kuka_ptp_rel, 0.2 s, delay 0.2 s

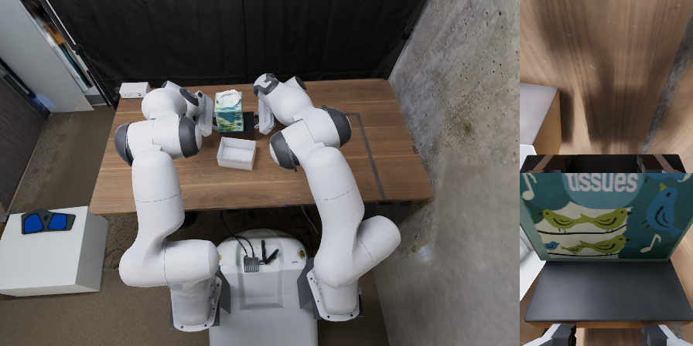R joints 28 47 -19 -90 70 124 -75, 675 -11 108, 3 63 -77, 100 -3 1, 44. L joints 2 45 0 -91 -48 122 -10, 680 174 107, -1 -64 -77, 100 -2 0, 43. Camera -188 13 1119, 50 -2 -86, -6 -100 -1

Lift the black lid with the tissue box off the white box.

R: PTP_REL {A1 -2.31, A2 5.89, A3 0.82, A4 8.00, A5 -1.07, A6 -2.23, A7 1.00}
R: GRIP(44.1)
L: PTP_REL {A1 -0.09, A2 4.11, A3 -0.12, A4 4.10, A5 -0.60, A6 0.88, A7 -0.72}
L: GRIP(44.1)
